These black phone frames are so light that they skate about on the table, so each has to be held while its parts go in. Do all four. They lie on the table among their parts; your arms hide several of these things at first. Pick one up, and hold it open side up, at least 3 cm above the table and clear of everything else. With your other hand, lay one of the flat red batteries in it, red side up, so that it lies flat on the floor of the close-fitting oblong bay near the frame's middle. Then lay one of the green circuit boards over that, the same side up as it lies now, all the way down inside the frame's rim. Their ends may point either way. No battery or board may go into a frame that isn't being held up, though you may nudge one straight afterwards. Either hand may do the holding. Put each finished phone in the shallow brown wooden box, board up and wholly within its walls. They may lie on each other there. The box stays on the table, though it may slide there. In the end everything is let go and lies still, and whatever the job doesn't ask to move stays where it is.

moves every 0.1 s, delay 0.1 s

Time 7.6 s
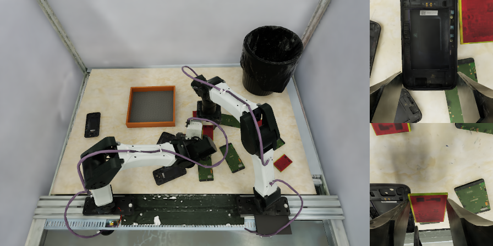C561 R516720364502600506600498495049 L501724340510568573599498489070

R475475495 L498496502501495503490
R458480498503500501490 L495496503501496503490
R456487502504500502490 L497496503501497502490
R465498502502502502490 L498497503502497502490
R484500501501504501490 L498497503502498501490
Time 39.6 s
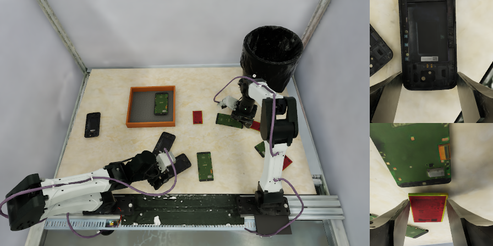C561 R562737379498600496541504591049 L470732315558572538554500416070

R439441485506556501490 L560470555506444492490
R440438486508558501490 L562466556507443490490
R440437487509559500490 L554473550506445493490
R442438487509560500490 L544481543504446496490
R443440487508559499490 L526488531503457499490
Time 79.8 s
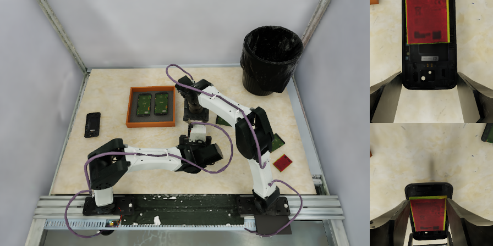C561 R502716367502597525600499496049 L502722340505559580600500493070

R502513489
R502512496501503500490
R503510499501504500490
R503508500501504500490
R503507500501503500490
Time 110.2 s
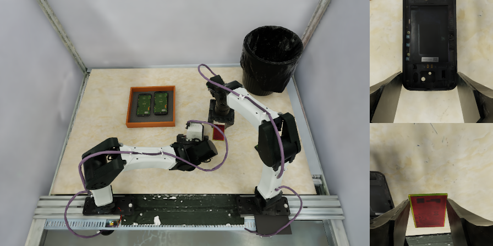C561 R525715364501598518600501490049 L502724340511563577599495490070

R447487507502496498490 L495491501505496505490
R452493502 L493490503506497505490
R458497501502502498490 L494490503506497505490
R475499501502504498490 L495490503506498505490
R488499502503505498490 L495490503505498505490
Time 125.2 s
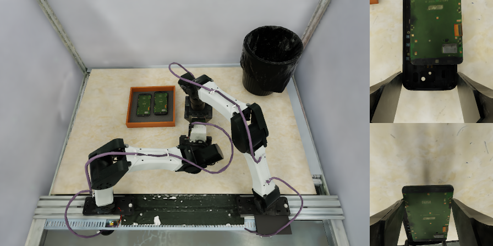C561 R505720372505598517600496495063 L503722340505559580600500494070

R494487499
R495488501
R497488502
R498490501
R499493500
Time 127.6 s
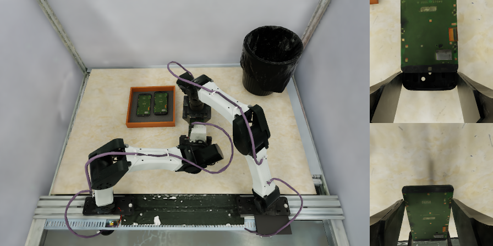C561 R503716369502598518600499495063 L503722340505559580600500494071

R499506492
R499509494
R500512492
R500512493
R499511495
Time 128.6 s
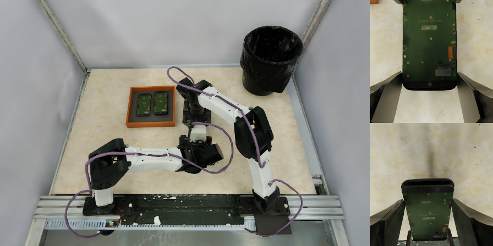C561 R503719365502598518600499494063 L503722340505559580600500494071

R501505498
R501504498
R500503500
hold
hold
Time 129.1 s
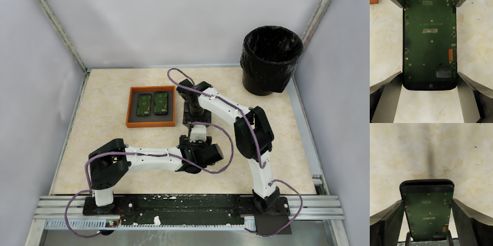C561 R503720364502598518600499494063 L503722340505559580600500494071

hold
hold
hold
R501500499500500501514
R501500499500500501513
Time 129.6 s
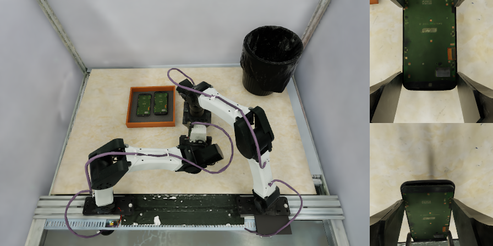C561 R503720365502598518600500494063 L503722340505559580600500494071

R500500499500500500511
R499499501
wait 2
R500496504
R500491507 L499501500
R514486510 L488500510
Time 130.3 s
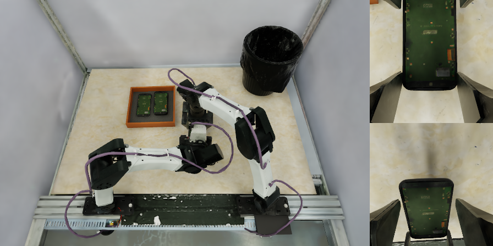C561 R503719364501598519600500494074 L503722340505559580600500494071

R528483513 L477500519
R539489508 L458501534500499499490
R545490506 L443497545
R533493499 L440491550500500496490
R518498495498496499500 L445487552501503494490
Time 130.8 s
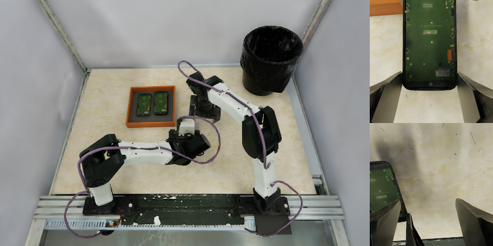C561 R512715369501598520600501491074 L487726351497560580600505500070

R506502496498496499500 L450489551501505494490
R503505495497496499500 L452493550500507495490
R504505496498497499500 L452494551500508495490
R504506496498497499500 L453493551501508495490
R504505496498498499500 L454492551502509494490
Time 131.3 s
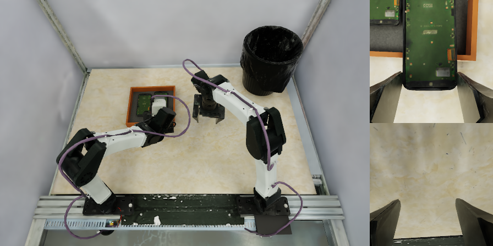C561 R515714368500598520600501493074 L460725373491561579600504508070

R502502499 L455491552503509494490
L463492547503510495490
L471493545503511495490
L491493533504511495490
L505491523505511495490
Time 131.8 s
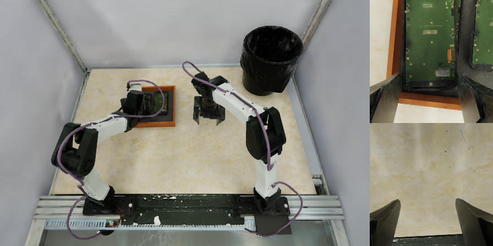C561 R515715367501598518600500495074 L435725390489563577599503511070

L516490513505511495490
L518489511505510495490
L516490510505508495490
L515489510505507495490
L514489510505506495490
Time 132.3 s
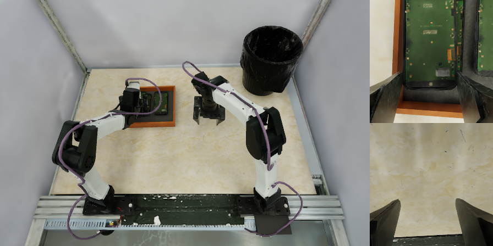C561 R515715367501598518600500495074 L434726392493563577600503507070

L514489510505506495490
L512490509505505495490
L509493507504504496490
L506496503502502498490
L502498501
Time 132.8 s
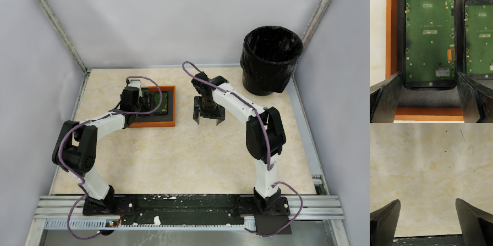C561 R515715367501598518600500495074 L437723394499560580600499502070

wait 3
L499506499
L499511499
L499521499
L499531498
L498535496
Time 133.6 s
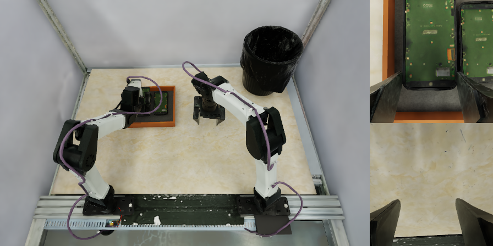C561 R515715367501598518600500495074 L438724396500558581600498501070

L497535492
L497525492
L497516494
L497510495
L497510494
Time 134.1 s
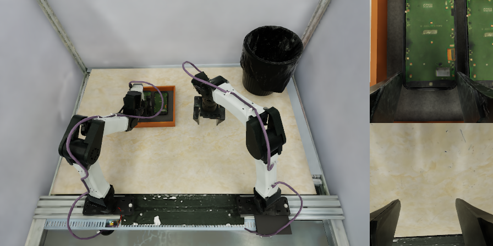C561 R515715367501598518600500495074 L438731396500559581600498501070

L497512492497500501514
L496513491497500501512
L496514490497500502510
L496515489496500502500
L496514490495500502500
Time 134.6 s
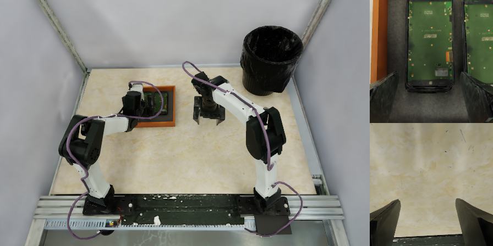C561 R515715367501598518600500495074 L438731396501557582600497501082

L498508494497499501500
L498499496
L498493497
L498477497
L499460497
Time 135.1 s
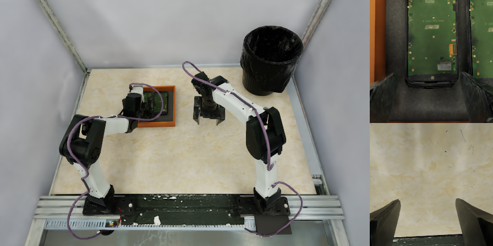C561 R515715367501598518600500495074 L438734394500560580600498501082

L500434498
L501410501503499499500
L501406500504499499500
L500417493
L499450487
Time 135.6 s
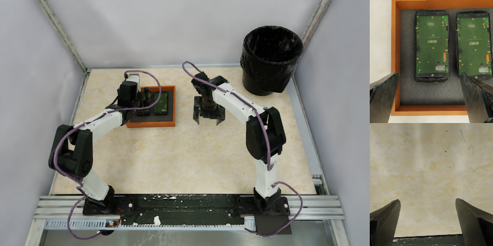C561 R515715367501598518600500495074 L438712395501557582600498501082

L498475485495499501500
L499490487495499501500
L500491491
L501486497
L502483500
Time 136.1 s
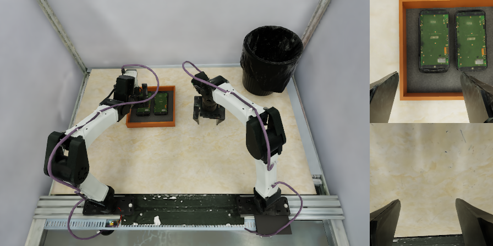C561 R515715367501598518600500495074 L437706392500562579600500501082

L503482501503499499500
L503481501503499499500
L502482501504499499500
L501485500503499499500
L499490500
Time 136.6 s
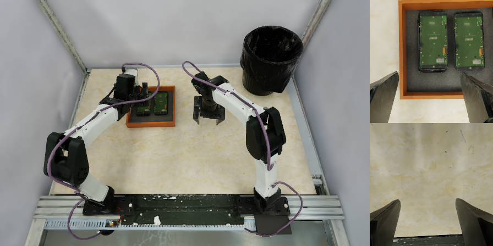C561 R515715367501598518600500495074 L438704392500561579600500501082

L499496500
hold
L500503500
L500503500
L500503500
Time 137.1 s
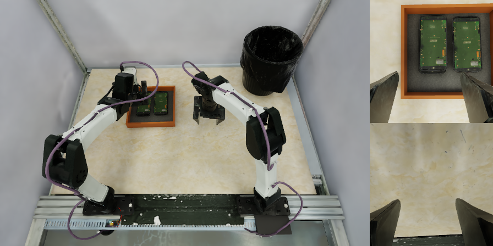C561 R515715367501598518600500495074 L438701392499560580600499502082

L500503500
L500503500
L500503500
L500503500
L500503500
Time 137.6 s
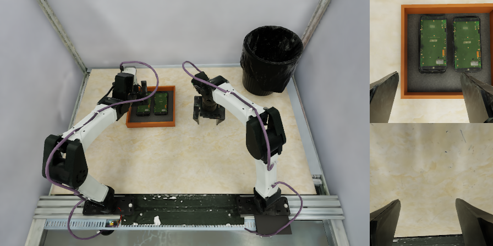C561 R515715367501598518600500495074 L438701392499560580600499502082

L500503500
L500502500
L500502500
L500502500
L500502500
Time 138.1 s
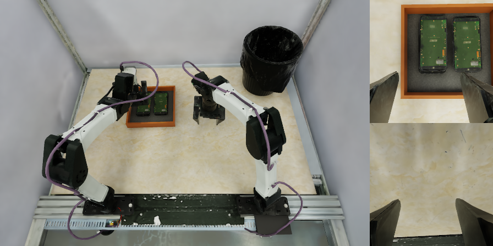C561 R515715367501598518600500495074 L438701392499560580600499502082

L500502500
L500502500
L500502500
L500502500
L500502500
L500502500
done
